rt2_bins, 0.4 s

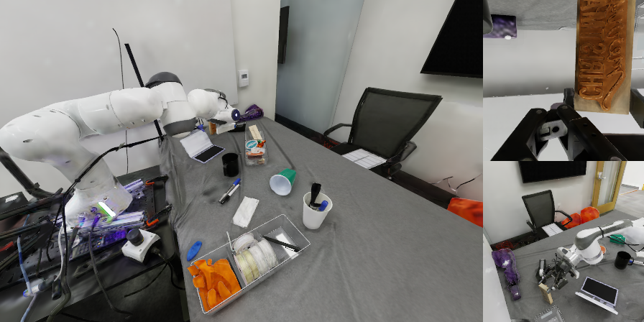R 595 530 126, -16 94 -31, -99 -16 4, 54. Camera 292 -648 553, 33 75 -57, 90 -44 -6

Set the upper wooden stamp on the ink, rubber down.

0 135 89 122 93 120 129 214
